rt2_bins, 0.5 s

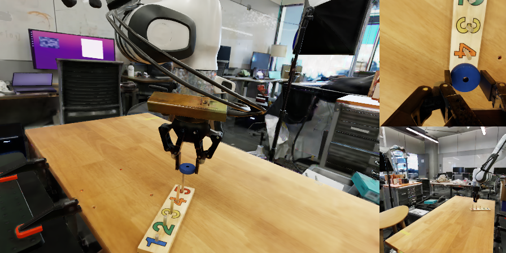R 442 -188 101, 1 1 -100, -55 83 0, 38. Camera 124 -507 340, 67 68 -31, 73 -68 8

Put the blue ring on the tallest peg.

0 134 140 124 128 128 128 194
